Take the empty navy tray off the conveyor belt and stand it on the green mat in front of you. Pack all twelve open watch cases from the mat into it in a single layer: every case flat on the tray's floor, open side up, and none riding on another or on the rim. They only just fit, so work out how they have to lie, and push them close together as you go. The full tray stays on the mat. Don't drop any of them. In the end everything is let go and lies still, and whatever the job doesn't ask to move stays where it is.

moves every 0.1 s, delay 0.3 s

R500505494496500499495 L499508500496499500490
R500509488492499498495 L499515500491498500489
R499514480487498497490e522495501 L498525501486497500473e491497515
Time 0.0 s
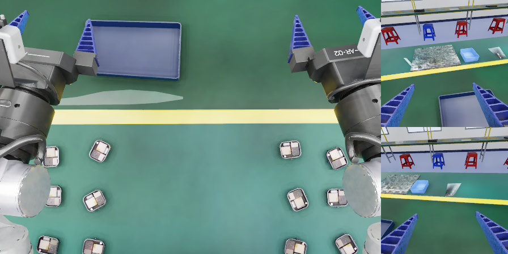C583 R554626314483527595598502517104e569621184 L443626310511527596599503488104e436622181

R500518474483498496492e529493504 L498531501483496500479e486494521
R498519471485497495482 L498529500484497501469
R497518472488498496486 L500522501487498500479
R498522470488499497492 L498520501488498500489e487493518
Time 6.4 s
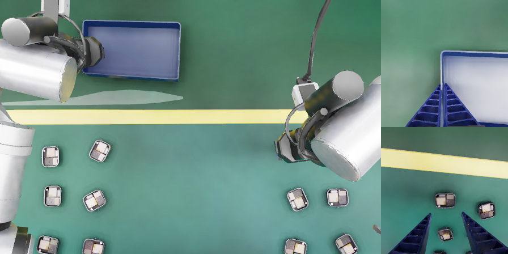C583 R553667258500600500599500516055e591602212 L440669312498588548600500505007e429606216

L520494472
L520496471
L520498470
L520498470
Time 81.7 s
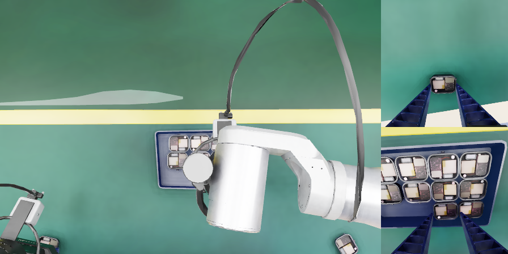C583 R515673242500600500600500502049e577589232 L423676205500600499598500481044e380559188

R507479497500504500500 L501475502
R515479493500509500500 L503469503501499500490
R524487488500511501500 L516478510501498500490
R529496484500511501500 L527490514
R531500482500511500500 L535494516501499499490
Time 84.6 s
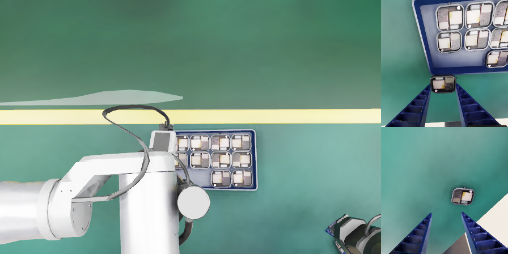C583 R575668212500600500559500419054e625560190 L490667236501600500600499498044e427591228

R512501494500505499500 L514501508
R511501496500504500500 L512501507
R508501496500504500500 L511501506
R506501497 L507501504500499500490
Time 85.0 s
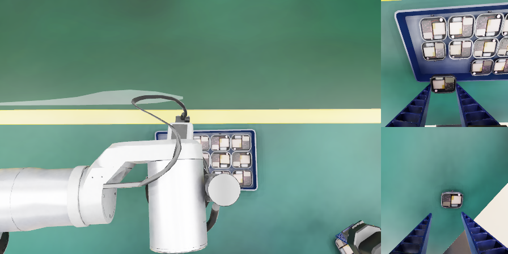C583 R579669210500600500553500415054e626555188 L496667240500600500600500500044e433590231

R502500498 L505501503
L506501503e505493505
L507500504e506492506
L505500505
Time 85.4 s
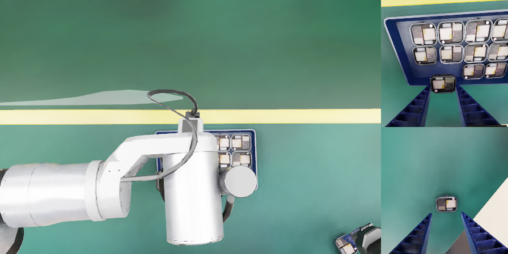C583 R581669209500600500550500414054e626553187 L499667241500600500600500500044e437590233

L506501503500499500490
L505501502
L502501502
hold
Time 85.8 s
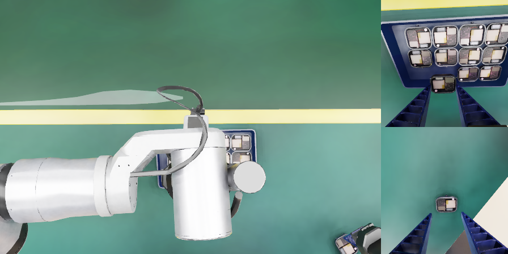C583 R581669209500600500550500414054e626553187 L502667242500600500600500501044e439588234

hold
hold
R500507499 L499502500
R500515499 L498503500500501500490
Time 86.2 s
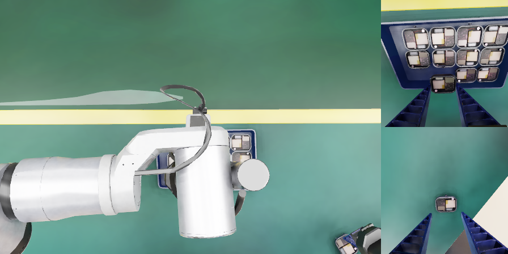C583 R581669209500600500550500414054e626554187 L503668243500600500600500501044e440589234

R500516499 L497506500
R501513500 L497508500
R500509501 L498510498
R500507501 L499510497
R500504500 L499509497
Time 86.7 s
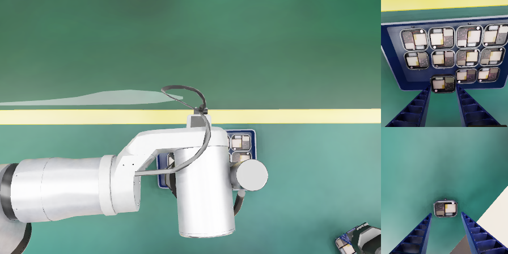C583 R581674208500600500550500414054e626557187 L502669243500600500600500500044e440589233

R500502500 L499507498
R500501500500500500478 L499507498
R500500501500500500478 L499507499
R500500501500500500486 L502505499
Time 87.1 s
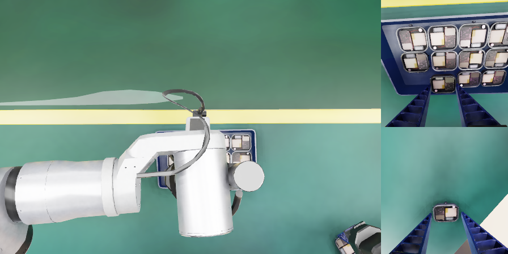C583 R581676208500600500550500414054e626559187 L502672242500600500600500501044e440590233

R500500501500500500488 L505502499
R500500501500500500488 L504500500500500500507
R500500501500500500488
hold
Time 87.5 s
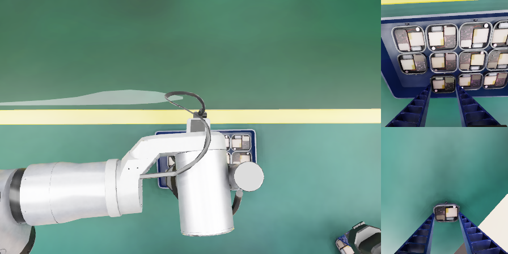C583 R581676208500600500550500414044e626559187 L503674242500600500600500500044e441591232

L499500500
L499500500500500500514
hold
hold
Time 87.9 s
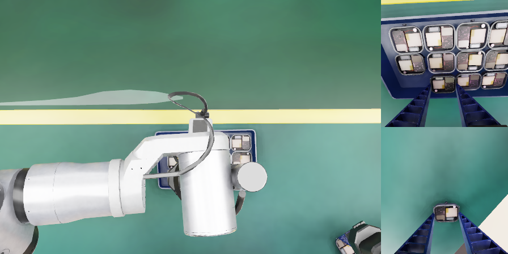C583 R581676208500600500550500414044e626559187 L504674242500600500600500500044e441591232

L499500500500500500492
L499500500500500500491
L500500499500500500494
hold
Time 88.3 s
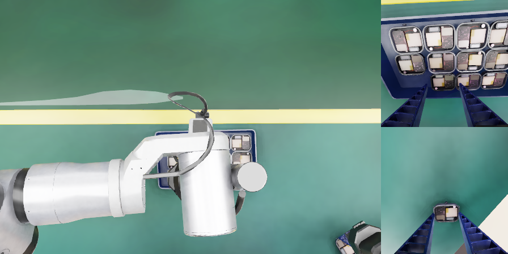C583 R581676208500600500550500414044e626559187 L503674242500600500600500500054e441591232

hold
R500493500 L500493500
R500485500 L500485500
R498474502500497500490 L492478501
R495469502500493500490 L484476500
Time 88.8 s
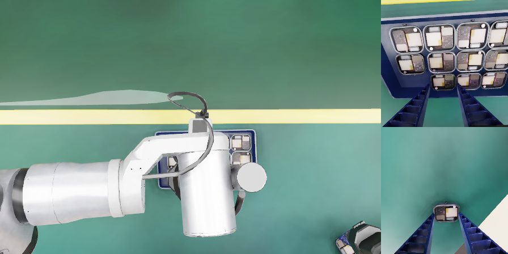C583 R581675208500600499550499413044e626557187 L503673241500600500600500500049e440590233

R482478509501490500490 L474483499
R470489512501489501490 L469489498
R462493514501489502490 L464493497
R476495510501493501490 L477495498
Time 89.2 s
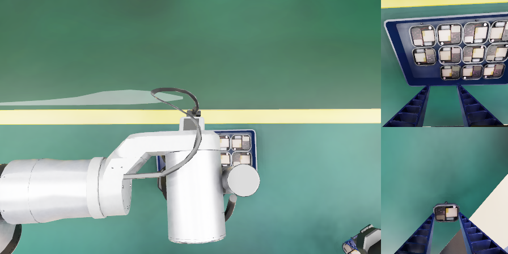C583 R579666209502600499557498418044e626554189 L497665241500600500600500500049e434587233

R475497511501493501490 L479497497
R470500512500490500490 L473496497
R463501514500489501490 L465496497
R478501509500493500490 L478497498
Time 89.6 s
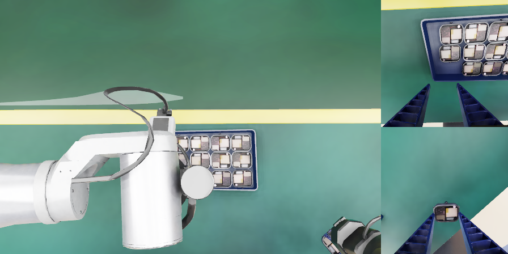C583 R568664214501600500567499425044e623564194 L486663240500600500600500500049e422584231

R478501509500493500490e485526514 L481498497499499500505
R472502510500491500490e479531519 L478497497500499499505
R464501515501490501490 L472497498
R478501510501493500490 L482498498
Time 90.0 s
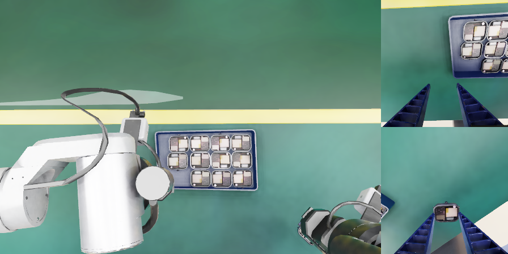C583 R557664218501600499576499435044e617576202 L475662240500600500600500501050e412581227

R478501509500493500490 L485498499
R473502511500490499490 L482498498
R465502514500489500490 L477498498
R478502509500493500490 L485498498
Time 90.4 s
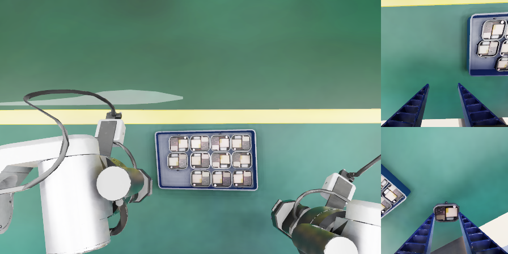C583 R545665222500600500583500444044e608585210 L466661239501600500600499501053e405578223

R478501509500493500490 L486498499
R473502511500491499490 L483498499
R469502512500491500490 L480498499
R471502512500491500490e471498523 L481498498
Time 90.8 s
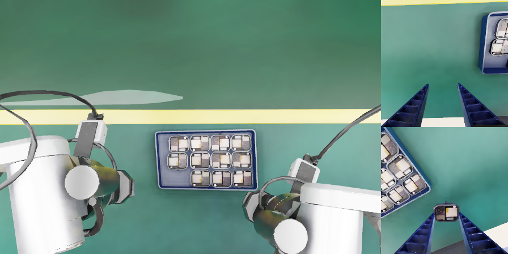C583 R534665226500600500590500456044e597590219 L458660238501600500600499501053e399575219

R469502513500490500490e468495523 L480498498
R477501511501492500490 L485498499
R478502509500493500490 L486498499
R474502510500492499490 L484498499
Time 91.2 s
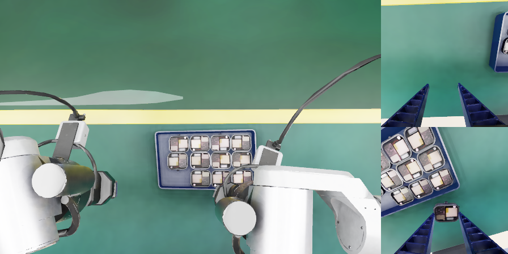C583 R520666232500600500595500469044e586591226 L450659238500600500600500501053e394571214

R472502512500492500490 L482498498
R475502511500492500490 L484498498
R478502510500493500490e475492511 L485499499
R478501508500493500490e477491510 L486499499
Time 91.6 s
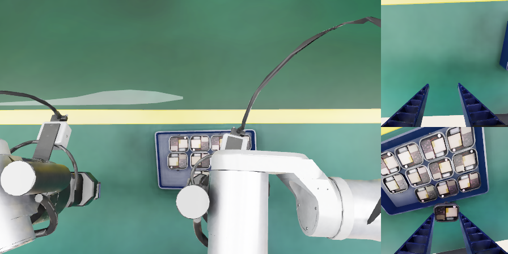C583 R509666236500600500598500482044e573590232 L442659237500600500600500501053e389566210

R483502509501494499490 L488499499
R483502507500495500490 L489499500
R485502507500496500490 L490499500
R487501506500497500490 L491499500
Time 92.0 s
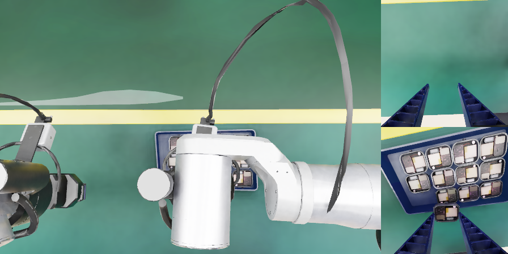C583 R500667239500600500600500492044e564589235 L437658236500600500600500501053e387563206

R492501503500498500490 L494499500e498502496
R494501503500498500490 L498500501e499504498
R493501503500497500490 L499500501
R493501503
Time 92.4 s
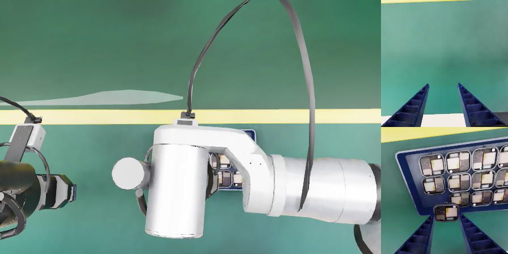C583 R495667241500600500600500497044e558588236 L434658236501600500600499501053e386562204

R496501501e495493504
R496501501500499500490e495493504
R496500504501498500490
R494501503
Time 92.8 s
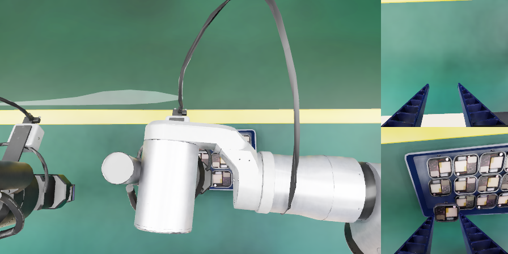C583 R493667241499600499600501499044e556587236 L434658236501600500600499501053e385562204

R496501501
hold
hold
hold
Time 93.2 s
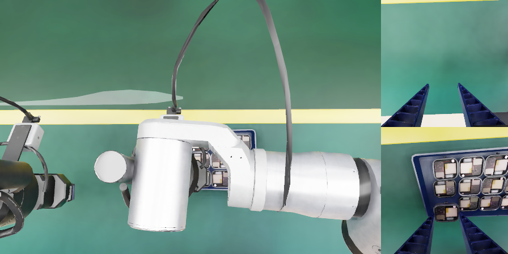C583 R491667243500600500600500501044e554586237 L434658236501600500600499501053e385562204

R502502500500499500490
R503504500
R503506500
R502508499
R501509498
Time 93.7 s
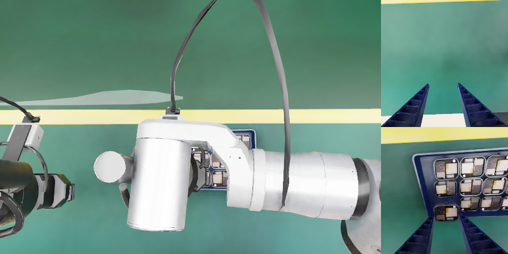C583 R492668243499600500600501502044e554586237 L434658236500600500600499501053e385562204

R500510496
R500509496
R501508497
R500507498
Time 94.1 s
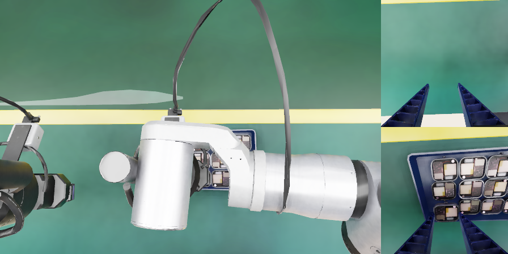C583 R492671242499600500600501502044e554587236 L434658236500600500600500501053e385562204

R500506499e497498501
R502504499e500496502
R505501500
R505500500500500499506
